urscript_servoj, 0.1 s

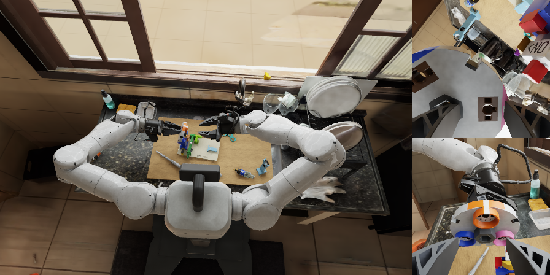R joints 51 -49 -68 -115 111 -19 42, 352 15 285, 1 96 -27, 98 -5 -16, 44. L joints 160 20 -136 -97 79 -13 63, 380 124 225, 2 -98 -20, 78 14 -61, 47. Camera -178 -25 1209, 47 2 -88, 6 -100 1
servoj([0.8854, -0.8503, -1.1856, -2.0125, 1.9431, -0.3295, 0.7391]) # right
rq_move(129) # right
servoj([2.7942, 0.3480, -2.3818, -1.6935, 1.3836, -0.2326, 1.0913]) # left
rq_move(123) # left

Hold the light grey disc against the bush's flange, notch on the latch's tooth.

servoj([0.8616, -0.8560, -1.1749, -2.0076, 1.9459, -0.3506, 0.7326]) # right
rq_move(128) # right
servoj([2.7455, 0.3650, -2.3078, -1.6916, 1.3657, -0.2085, 1.1028]) # left
rq_move(253) # left
